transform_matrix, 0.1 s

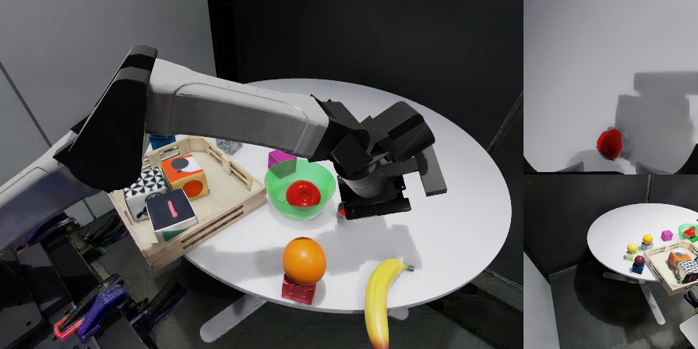R 528 -302 90, 65 -7 -75, -60 -66 -45, 57. Camera 126 -430 484, 55 52 -65, 68 -73 0
matrix: 0.464 -0.599 0.652 0.528 -0.749 -0.659 -0.072 -0.302 0.473 -0.455 -0.755 0.090; gripper: 0.057

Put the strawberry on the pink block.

matrix: 0.467 -0.603 0.647 0.528 -0.749 -0.658 -0.072 -0.302 0.469 -0.451 -0.759 0.088; gripper: 0.056
